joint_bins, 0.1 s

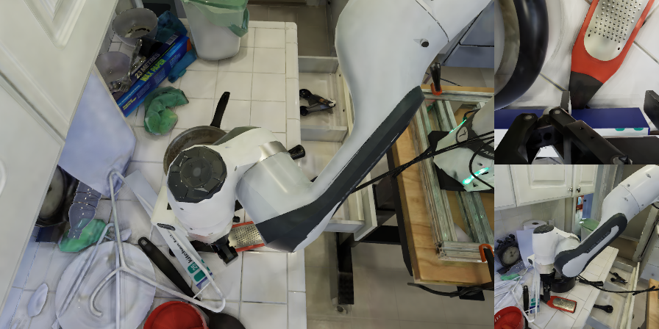R joints 8 36 19 -101 -19 137 0, 606 273 86, 4 -2 -100, -64 77 -4, 72. Camera 526 433 755, 3 -46 -89, -100 -7 0

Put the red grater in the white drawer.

129 132 127 130 127 131 129 209
